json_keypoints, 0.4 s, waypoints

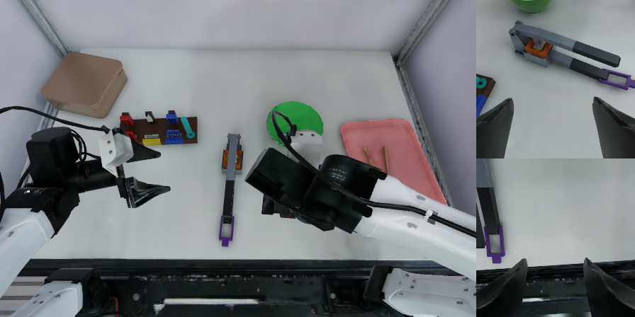R 178 -107 164, 50 -3 -87, -8 -100 -1, 53. L 244 162 168, 33 -91 -24, -94 -34 0, 81. Camera 1 4 715, 44 -2 -90, 0 -100 2
{"right": {"points": [118.7, -103.0, 267.7, 181.0, -70.7, 163.7, 175.4, -143.5, 163.4]}, "left": {"points": [204.5, 271.6, 196.2, 196.8, 144.7, 168.0, 292.0, 179.4, 167.9]}}

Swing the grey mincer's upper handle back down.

{"done": true}
